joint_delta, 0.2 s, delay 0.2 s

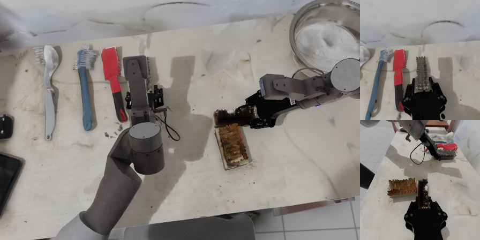R joints 67 56 -98 -77 43 -10 55, 412 -160 23, -3 75 -66, 100 4 0, 33. L joints -12 8 38 -99 -50 43 60, 500 80 21, 74 2 -67, 3 -100 0, 47. Camera 147 -5 850, 31 0 -95, -7 -100 -3

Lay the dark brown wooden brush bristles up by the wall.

R533526513458513546515467 L519488472411465575567501
